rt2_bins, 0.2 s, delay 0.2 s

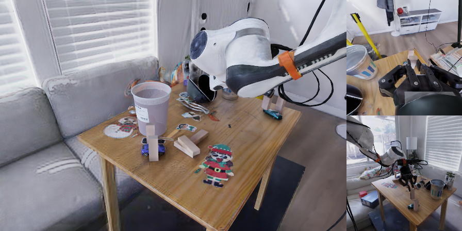R 473 -158 101, -37 -75 -55, -89 46 -2, 24. Camera 332 591 434, 48 -70 -52, -82 -57 1

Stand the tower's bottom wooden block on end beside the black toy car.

0 127 125 118 127 128 129 254
